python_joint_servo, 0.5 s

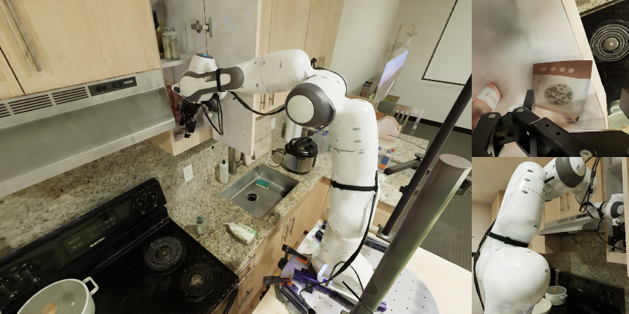R joints 5 16 -5 -92 15 127 -70, 728 50 678, 32 18 -93, -88 43 -22, 87. Camera -44 597 1150, 54 -63 -56, -76 -65 0
arm.servo_j([0.094, 0.279, -0.084, -1.613, 0.254, 2.220, -1.229])
arm.gripper.move(0.087)

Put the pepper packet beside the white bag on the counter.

arm.servo_j([0.104, 0.363, -0.097, -1.546, 0.201, 2.221, -1.212])
